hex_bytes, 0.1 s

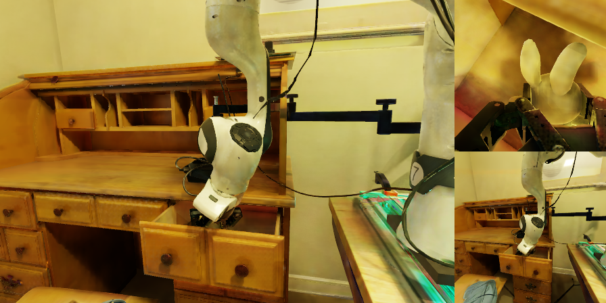R -57 344 622, -27 84 47, 94 13 31, 46. Camera 246, 0 18 98, 100 2 0

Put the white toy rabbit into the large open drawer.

8028007FB7FD80B7FFEBA
